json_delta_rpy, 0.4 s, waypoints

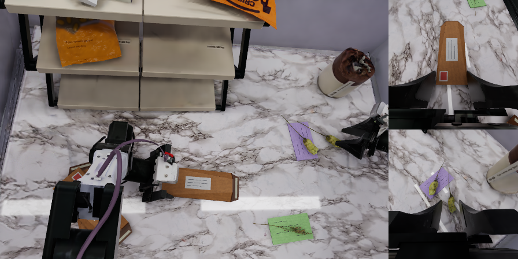R 439 -359 62, 51 71 -49, 81 -58 0, 45. L 315 139 18, -9 -91 -40, -99 10 0, 80. Camera 144 210 858, 35 -15 -92, -3 -99 15

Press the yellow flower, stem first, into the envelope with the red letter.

{"right": {"position": {"x": 0.3, "y": -7.0, "z": -30.7}, "rotation": {"roll": -1.0, "pitch": 0.3, "yaw": -2.8}, "grip": 0.44}, "left": {"position": {"x": 6.5, "y": -0.7, "z": -0.8}, "rotation": {"roll": 1.1, "pitch": -1.4, "yaw": 0.1}, "grip": 0.64}}
